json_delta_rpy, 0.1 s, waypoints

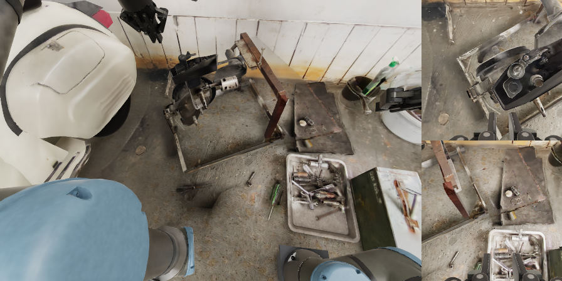R 372 -344 611, 47 0 -88, -1 -100 0, 26. L 583 243 636, 29 -4 -96, -7 -100 2, 16. Camera 73 1 943, 48 11 -87, 11 -99 -6

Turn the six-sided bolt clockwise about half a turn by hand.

{"right": {"grip": 0.30}, "left": {"position": {"x": 54.4, "y": -60.2, "z": -18.6}, "rotation": {"roll": 1.4, "pitch": 1.7, "yaw": -1.1}, "grip": 0.18}}
